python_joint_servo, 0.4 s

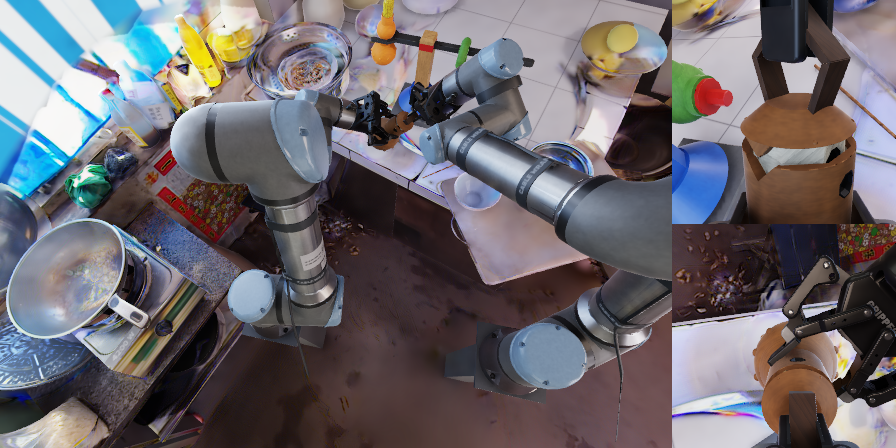R joints -55 -103 -108 -29 106 -113, 563 14 221, 24 50 -83, 39 74 55, 17. L joints -80 -110 -123 -16 40 90, 584 67 141, 35 -72 -60, -92 -15 -36, 58. Camera -108 3 973, 38 19 -91, 21 -97 -11
right.servo_j([-0.951, -1.794, -1.887, -0.507, 1.842, -1.976])
right.gripper.move(0.017)
left.servo_j([-1.399, -1.924, -2.153, -0.280, 0.700, 1.576])
left.gripper.move(0.058)

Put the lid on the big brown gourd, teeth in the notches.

right.servo_j([-0.946, -1.807, -1.887, -0.494, 1.839, -1.972])
right.gripper.move(0.000)
left.gripper.move(0.018)
